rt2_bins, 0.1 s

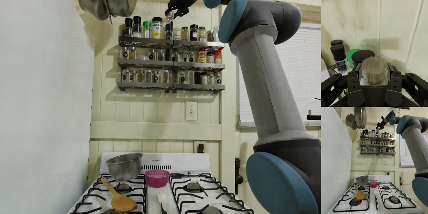R 673 92 899, 89 36 -27, 38 -93 0, 45. Camera -163 500 294, 92 -39 8, -39 -92 2

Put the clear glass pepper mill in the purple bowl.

0 124 129 131 128 128 128 241
